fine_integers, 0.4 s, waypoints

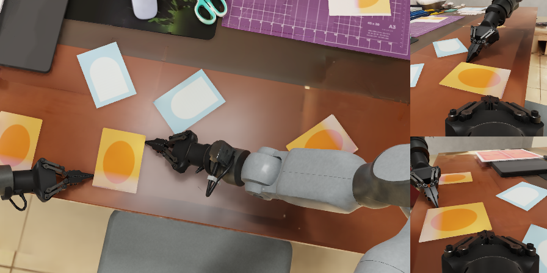R 388 140 7, 14 86 -48, 99 -16 0, 2. L 290 251 7, 32 -82 -47, -93 -36 -1, 3. Camera 128 -39 1301, 22 4 -97, 19 -98 0
38802,14008,681,-17141,-14638,-10122,246,28988,25111,691,18867,-13041,11357,314

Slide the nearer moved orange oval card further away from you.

38758,13386,1515,-17193,-14634,-10096,358,28548,25659,1509,18888,-13076,11234,280
